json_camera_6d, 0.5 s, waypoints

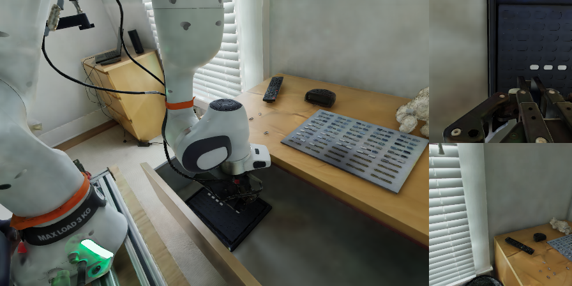R 83 184 653, 17 77 61, -68 -35 65, 12. Camera 407, -16 -78 -60
{"arm": {"position": [0.083, 0.184, 0.653], "rotation": [-0.715, 0.524, -0.463, -0.677, -0.355, 0.645], "gripper": 0.012}}

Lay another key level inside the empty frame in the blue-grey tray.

{"arm": {"position": [0.094, 0.039, 0.531], "rotation": [-0.723, 0.518, -0.457, -0.669, -0.360, 0.650], "gripper": 0.012}}
